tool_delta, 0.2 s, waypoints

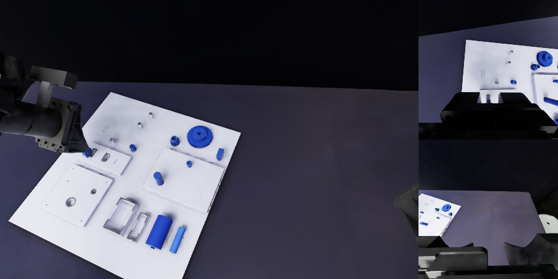R 259 306 94, 2 68 74, 100 0 -3, 73. L -299 490 285, 30 86 41, 92 -15 -36, 7. Camera 538, -2 85 53, 100 3 0

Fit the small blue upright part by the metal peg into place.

R500500500 L503499500500501501493
